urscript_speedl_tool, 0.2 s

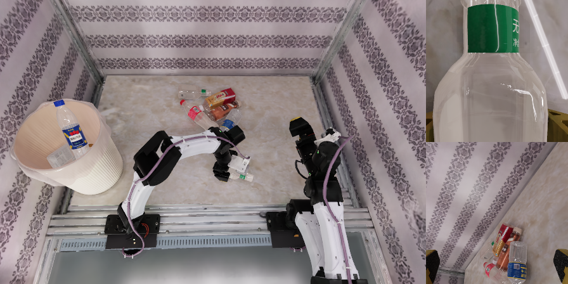R 310 687 446, -9 18 98, 51 85 -11, 93. L 85 928 387, 28 95 -15, -38 -3 -92, 64. Camera 950, 2 87 49, 100 -2 0

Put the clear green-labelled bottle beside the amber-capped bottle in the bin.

speedl(in_tool([0.000, 0.000, 0.000, 0.00, 0.00, 0.00]), a=5) # right
rq_move(0) # right
speedl(in_tool([-0.001, 0.002, -0.001, 0.02, -0.01, -0.02]), a=5) # left
rq_move(187) # left
